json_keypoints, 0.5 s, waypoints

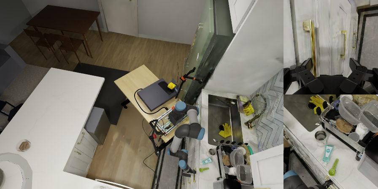R 572 -316 -165, 45 27 -85, -67 -54 -52, 85. Camera 380 -864 1732, -43 34 -84, 61 79 0
{"arm": {"points": [518.3, -348.3, -62.6, 607.1, -288.3, -137.9, 537.1, -344.5, -192.2]}}

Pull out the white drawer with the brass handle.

{"arm": {"points": [491.0, -371.1, -56.6, 576.1, -312.9, -137.4, 503.9, -370.8, -186.9]}}
